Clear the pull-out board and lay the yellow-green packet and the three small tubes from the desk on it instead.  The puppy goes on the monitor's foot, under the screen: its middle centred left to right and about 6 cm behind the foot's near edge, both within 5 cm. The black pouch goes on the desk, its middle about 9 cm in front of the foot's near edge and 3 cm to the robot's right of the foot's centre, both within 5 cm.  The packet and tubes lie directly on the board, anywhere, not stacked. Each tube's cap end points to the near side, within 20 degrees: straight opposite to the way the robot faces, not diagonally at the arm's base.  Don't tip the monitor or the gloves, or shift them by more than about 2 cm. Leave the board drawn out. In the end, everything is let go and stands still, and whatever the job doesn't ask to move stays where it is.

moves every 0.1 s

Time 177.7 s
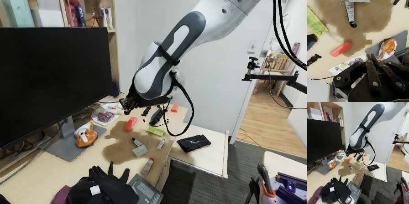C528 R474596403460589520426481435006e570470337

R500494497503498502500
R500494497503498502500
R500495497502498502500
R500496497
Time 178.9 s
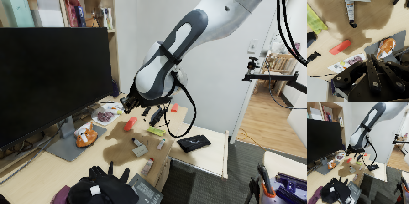C528 R474594403458588521428481433006e571469337

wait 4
Re500501501
R501504499499501499500e500501502
R504507498498502499500e501502503
R508511497496503498500e503502505
R511515495495504497500e505503508
R515518494493505496500e506504510
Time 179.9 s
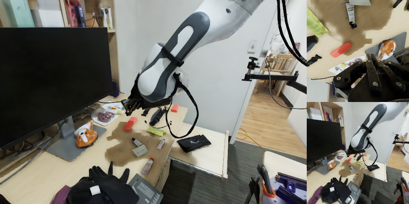C528 R476597402459589520427481434006e572470338

R519522492492507494500e508504511
R523524491491508493500e509504512
R526526489491509492500e510504513
R530528489491511492500e512505513
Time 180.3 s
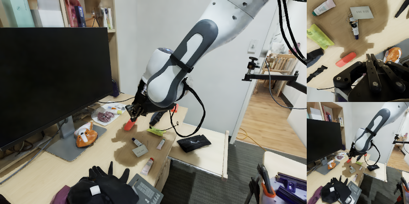C528 R483604399465593516422481440006e575471341

R534529488491512491500e513505514
R538530489492513490500e514505515
R542530489493514489500e516505515
R544529490494515489500e517505515
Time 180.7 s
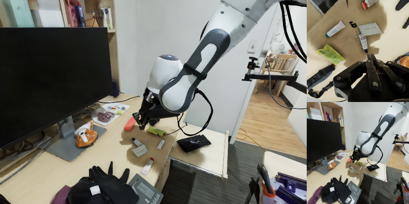C528 R493612395475596512415484451006e579472345

R547528492495516489500e518505515
R549527494497516489500e519506515
R550526496499517489500e520506515
R551525497500518489500e520506514
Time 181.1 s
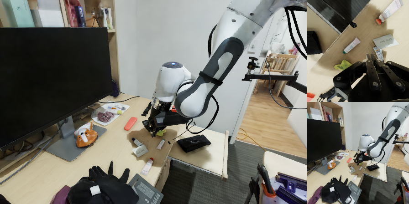C528 R508620393487598512407492463006e584473349

R551523500502518490500e521506514
R550521502504518491500e521506513
R549518505506518492500e522506512
R547516507507518494500e522506511
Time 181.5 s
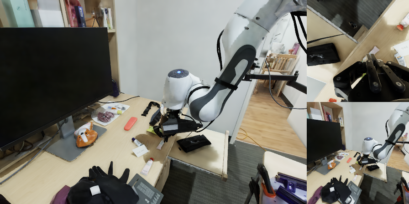C528 R522626393497599516402501478006e591475353

R545514510508517495500e521506511
R542513512509517496500e521506510
R539511513510516497500e520506509
R535509514511515499500e519506508
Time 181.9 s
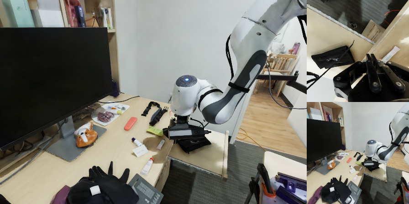C528 R534629396503597524400505492006e597476356

R531508515511514500500e518505507
R528506515511514501500e517505506
R525505515511513501500e516505506
R521504514510512502500e515505505
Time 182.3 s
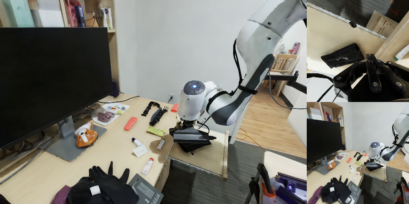C528 R542631399504594533400504503006e602477357

R518503513509510502500e513504504
R515502512508508502500e511504504
R512502511506507502500e508503503
R509502508505506501500e506503502
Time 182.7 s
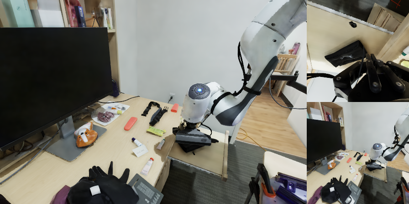C528 R545631402504593537400501509006e605478358

R506502507504504501500e503502502
R504502505503503500500
R504502504503503500500
R504502504503503500500
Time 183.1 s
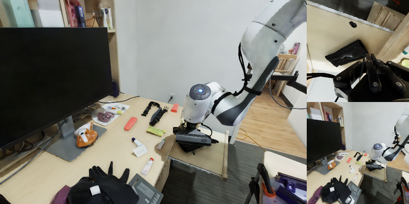C528 R545631402504592538401500511006e606478358

R504502504503503500500
R503502503
R502501502
hold
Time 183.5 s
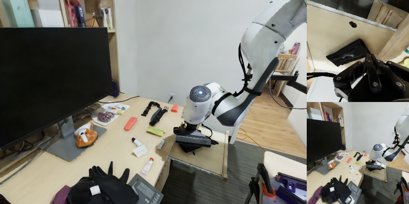C528 R546631403505591540401500513006e606478358

hold
hold
hold
R498515499
R497530498
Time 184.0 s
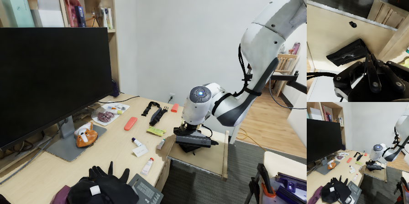C528 R547632403505591541401500513006e606479359

R496532498
R494541499
R492546501
R493547503
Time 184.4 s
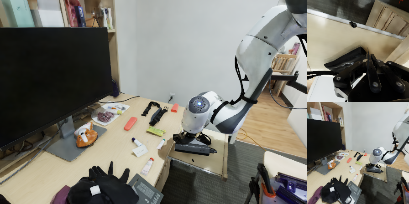C528 R546642401505591541401500513006e606487364

R493547503
R498535507
R503522510
R514511510
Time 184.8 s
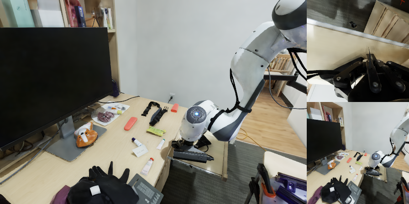C528 R547651402505591540401500514006e605495368

R524505507
R532502502
R537501498
R541499493
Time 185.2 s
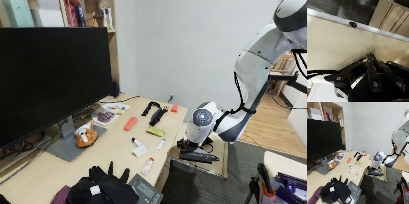C528 R555653404506591542401500514006e609496368

R542497491
R531494492
R521494492
R511474493
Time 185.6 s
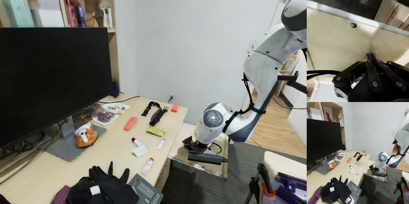C528 R562653403505591542401500514006e613494367

R504452495
R511448507498506500500
R520450519499512499500
R521463518499510498500
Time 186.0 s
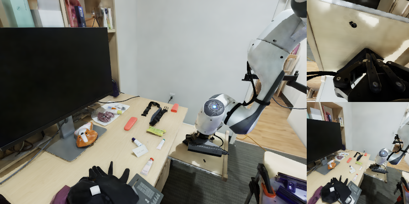C528 R564643407508591542402499522006e613486363

R525476521498511499537
R528485523497513500537
R528490524496513500534
R528491531497514501525
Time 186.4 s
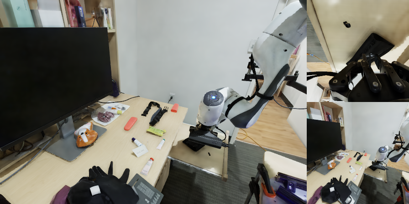C528 R572638414516590540407500537030e615482361

R527490535497515501516
R523491534498514501508
R523491536498514501500
R523492536498514501500
